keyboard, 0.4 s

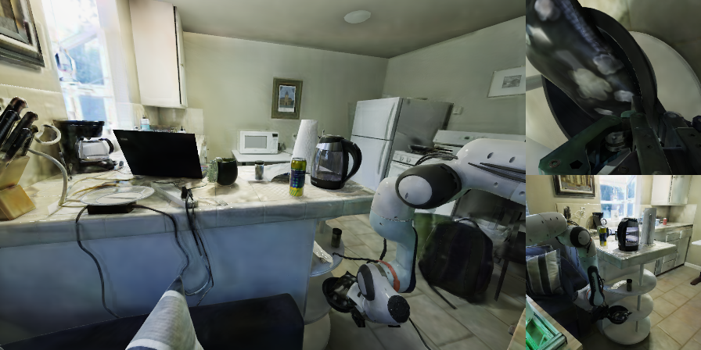R 411 786 674, -4 77 64, 0 64 -77, 11. Camera 293, 1 28 96, 100 -4 0

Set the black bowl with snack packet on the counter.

> a17 r22 s46 k1 e1 x11
